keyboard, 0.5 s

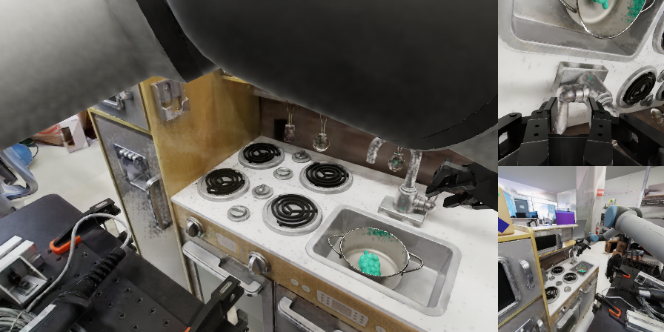R 354 421 503, -27 79 55, -84 -47 27, 33. Camera 507, -3 55 83, 100 5 0

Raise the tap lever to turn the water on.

> d11 w5 i4 e3 j4
